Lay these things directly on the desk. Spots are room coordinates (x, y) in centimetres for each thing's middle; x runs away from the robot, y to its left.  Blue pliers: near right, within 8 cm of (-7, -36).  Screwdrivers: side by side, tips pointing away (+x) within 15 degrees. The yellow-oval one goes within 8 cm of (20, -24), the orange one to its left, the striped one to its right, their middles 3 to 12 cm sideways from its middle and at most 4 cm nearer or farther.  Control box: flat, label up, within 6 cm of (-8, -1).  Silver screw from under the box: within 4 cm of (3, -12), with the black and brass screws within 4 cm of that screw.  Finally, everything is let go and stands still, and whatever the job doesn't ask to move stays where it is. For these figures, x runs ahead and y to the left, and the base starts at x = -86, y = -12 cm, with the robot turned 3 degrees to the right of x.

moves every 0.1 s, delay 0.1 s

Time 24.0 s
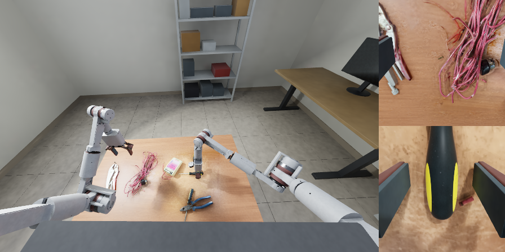C545 R505704343500600500502500600040e581630302 L399661352500600500600500501078e392639289 E500545

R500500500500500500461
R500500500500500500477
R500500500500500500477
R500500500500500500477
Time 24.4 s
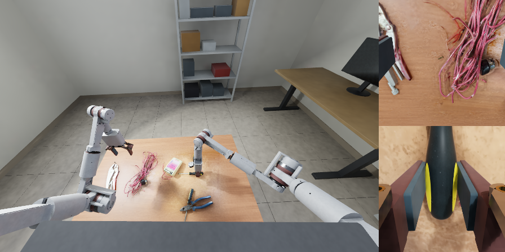C545 R505704344500600500502500600024e581630302 L399661352500600500600500501078e392639289 E500545

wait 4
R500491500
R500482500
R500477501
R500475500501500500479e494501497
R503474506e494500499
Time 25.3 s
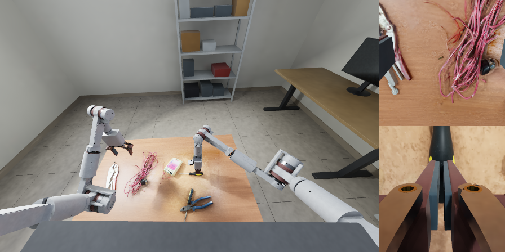C545 R506694344501600501502499600000e581629303 L399661352500600500600500501078e392639289 E500545

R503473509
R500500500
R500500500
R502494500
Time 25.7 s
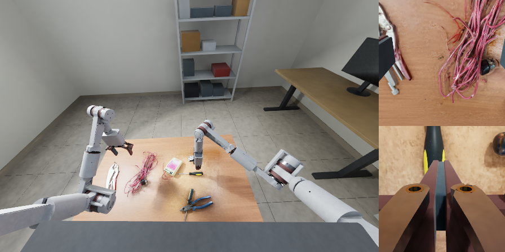C545 R507690344501600500501500600000e580628303 L399661352500600500600500501078e392639289 E500545

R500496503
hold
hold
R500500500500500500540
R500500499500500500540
